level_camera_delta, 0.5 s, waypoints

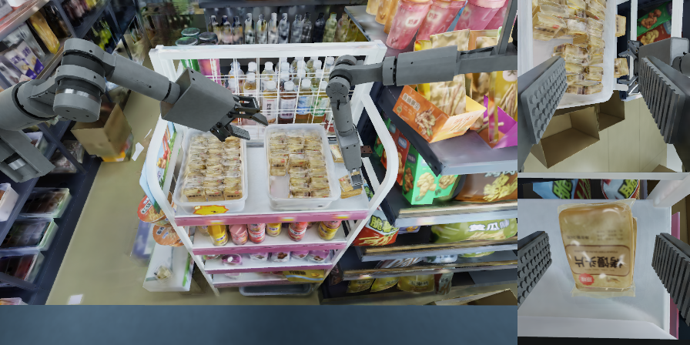R 283 592 450, 38 93 1, 3 -1 -100, 68. L -13 376 426, 66 67 33, 71 -71 3, 49. Base. Head 0 52. Camera 666, 0 79 62, 100 0 0

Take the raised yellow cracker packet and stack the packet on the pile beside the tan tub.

R501437502500501500502 L500500500500500500501 B500500500 E500500
